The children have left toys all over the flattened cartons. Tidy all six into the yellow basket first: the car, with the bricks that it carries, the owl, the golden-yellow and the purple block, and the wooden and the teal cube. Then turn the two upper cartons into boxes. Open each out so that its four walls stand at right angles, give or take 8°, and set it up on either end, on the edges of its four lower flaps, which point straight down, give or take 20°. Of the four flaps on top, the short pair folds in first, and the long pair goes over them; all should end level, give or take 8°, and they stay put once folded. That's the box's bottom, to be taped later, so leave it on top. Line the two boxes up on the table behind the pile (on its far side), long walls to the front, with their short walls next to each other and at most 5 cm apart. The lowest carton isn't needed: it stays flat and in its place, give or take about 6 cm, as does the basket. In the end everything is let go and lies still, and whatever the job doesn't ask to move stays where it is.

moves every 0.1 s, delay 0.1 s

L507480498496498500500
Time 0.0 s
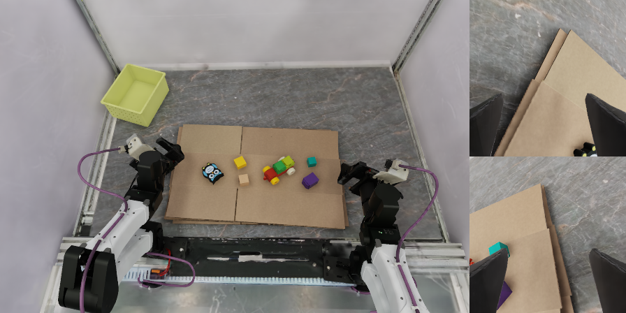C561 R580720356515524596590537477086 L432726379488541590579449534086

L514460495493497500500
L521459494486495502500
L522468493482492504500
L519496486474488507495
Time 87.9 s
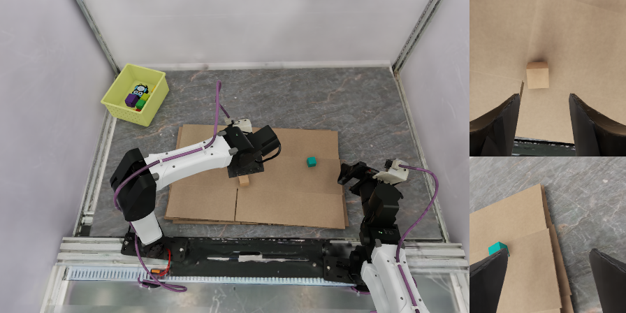C561 R580720356515524596590537477086 L496720358498589545599495515051

L494514500501498507500
L494508501501499506500
L494502502501499503500
L496499502
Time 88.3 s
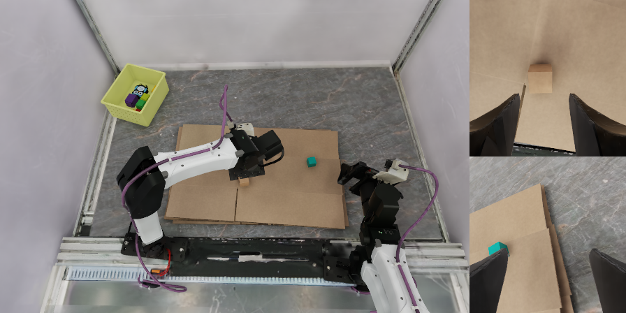C561 R580720356515524596590537477086 L495725358492589544599501516051

L497499500
L497499500
L497500499
hold
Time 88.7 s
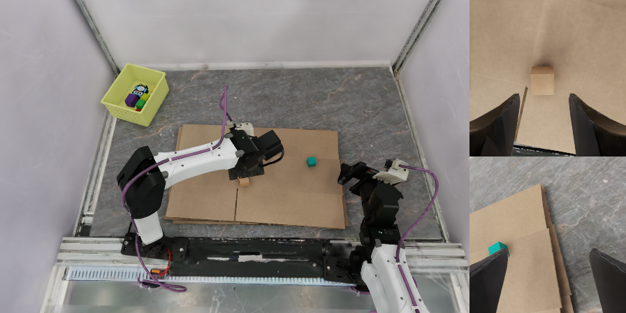C561 R580720356515524596590537477086 L495725358491589545599501516051

hold
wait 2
L499509501
L498517501
L499523502
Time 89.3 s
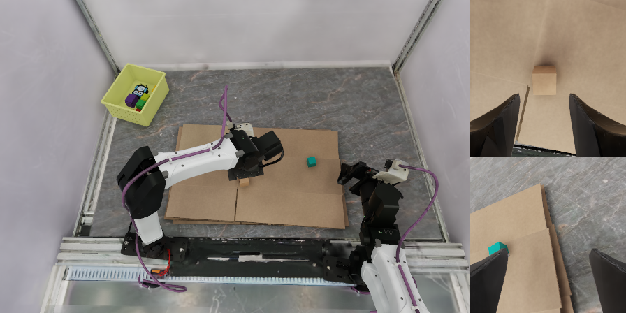C561 R580720356515524596590537477086 L494726358490589544599503516051

L503516504
L507513506502500497500
L508512506502501497500
L507514505502501497500
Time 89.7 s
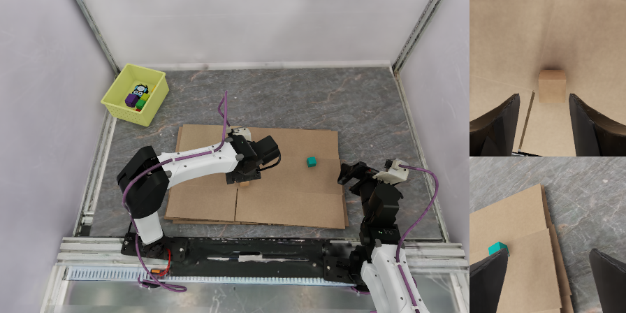C561 R580720356515524596590537477086 L492731357489589544599504516051

L506514504
L507513505
L507511505
L507512505
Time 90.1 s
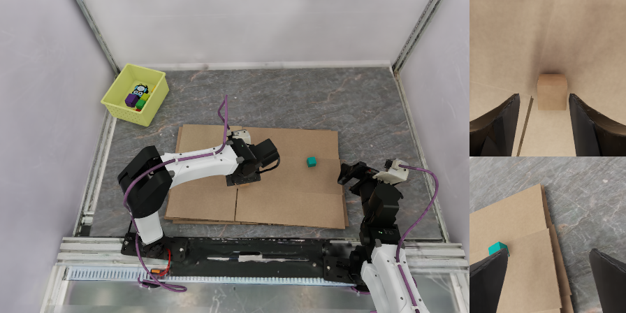C561 R580720356515524596590537477086 L492734357490589544599503516051

L506510504
L506507504
L505504504
L505503504
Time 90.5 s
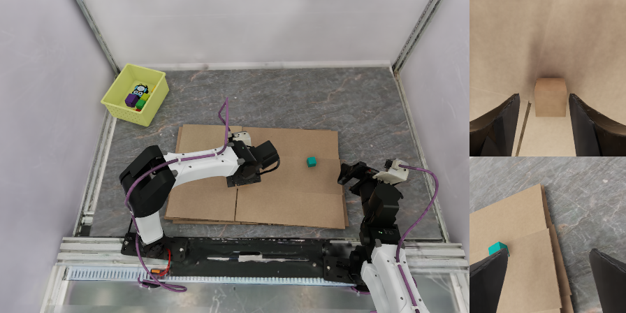C561 R580720356515524596590537477086 L493736357490589544599503516051

L504503504
L504502503
L502502502
hold
